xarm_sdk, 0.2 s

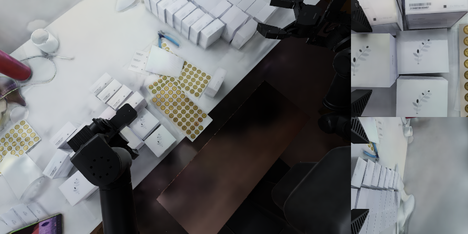R 479 -345 240, 93 25 -27, 26 -97 2, 108. L 508 310 80, -1 0 -100, -100 0 1, 96. Camera 341 207 763, 15 -15 -98, -70 -71 0
right.set_servo_cartesian([479.4, -345.2, 239.7, 176.4, -74.6, 18.5])
right.set_gripper_position(850)
left.set_servo_cartesian([507.7, 310.3, 80.1, 179.4, 0.0, -90.0])
left.set_gripper_position(758)

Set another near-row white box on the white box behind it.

left.set_servo_cartesian([495.2, 297.7, 98.7, 183.4, 0.1, -89.8])
